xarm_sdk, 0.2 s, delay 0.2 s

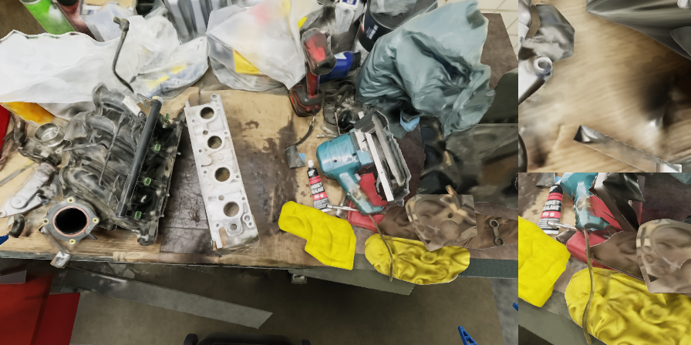R 241 -414 244, 77 30 -57, 37 -93 1, 101. L 355 557 155, 54 -32 -78, -27 -94 19, 101. Camera 291 -34 756, 35 2 -94, 5 -100 0
right.set_servo_cartesian([241.2, -414.1, 243.5, 179.4, -55.5, 22.4])
right.set_gripper_position(850)
left.set_servo_cartesian([354.6, 556.6, 154.6, 166.0, -36.3, -7.8])
left.set_gripper_position(850)

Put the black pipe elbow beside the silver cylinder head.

left.set_servo_cartesian([366.5, 598.2, 71.3, 167.8, -30.7, -5.7])
